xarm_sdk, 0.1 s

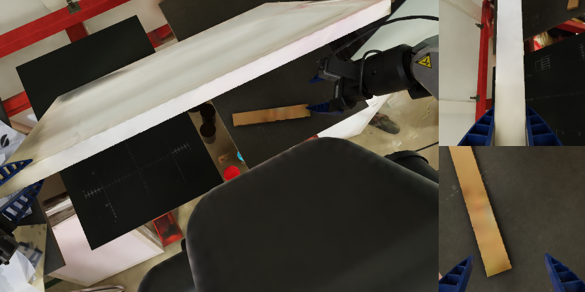R 250 -337 82, 32 43 -84, 79 -62 -1, 71. L 296 248 354, 47 -67 -57, -76 1 -65, 26. Camera 132 8 767, 16 -8 -98, -47 -89 0
right.set_servo_cartesian([250.2, -337.2, 82.5, -179.3, -32.3, 51.5])
right.set_gripper_position(590)
left.set_servo_cartesian([296.5, 248.0, 354.5, -131.4, -30.2, -120.8])
left.set_gripper_position(219)

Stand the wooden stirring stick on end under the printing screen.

right.set_servo_cartesian([248.9, -318.2, 78.7, -179.7, -31.9, 57.0])
right.set_gripper_position(582)
left.set_servo_cartesian([296.5, 248.2, 354.2, -131.4, -30.2, -120.8])
left.set_gripper_position(134)
